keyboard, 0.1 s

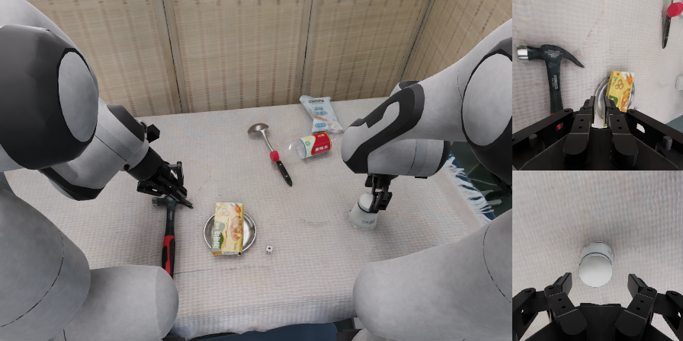R 294 724 547, -1 100 -1, -8 -1 -100, 74. L -187 710 545, 49 87 1, 87 -48 12, 12. Camera 835, 1 75 66, 100 -1 0

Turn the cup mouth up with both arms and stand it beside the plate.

L> d11 r4 l4 x1
